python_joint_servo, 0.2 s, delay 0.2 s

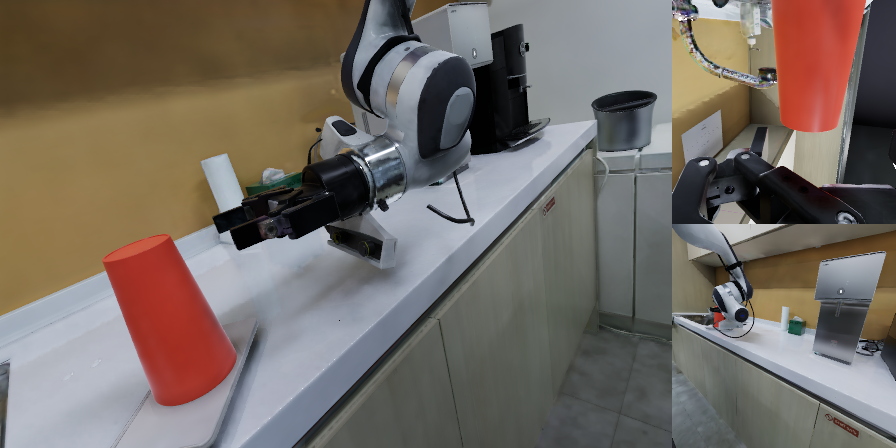R joints 14 16 -5 -134 110 99 -153, 525 316 157, 23 97 0, -97 23 0, 84. Camera 188 443 241, 74 -60 -30, -67 -70 -25
arm.servo_j([0.244, 0.285, -0.094, -2.338, 1.927, 1.734, -2.665])
arm.gripper.move(0.084)

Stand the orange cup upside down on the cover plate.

finish()
